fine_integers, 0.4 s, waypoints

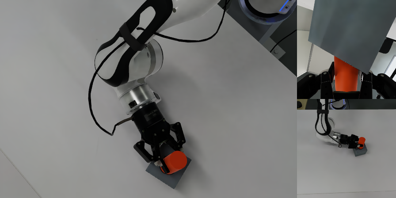R 668 209 118, 23 97 -1, -92 21 -32, 46. Camera 732 187 984, -15 -17 -97, -74 67 0
66847,20903,11836,-12063,11014,7934,4562

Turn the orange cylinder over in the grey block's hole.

67166,20752,11167,-11133,12206,9345,491
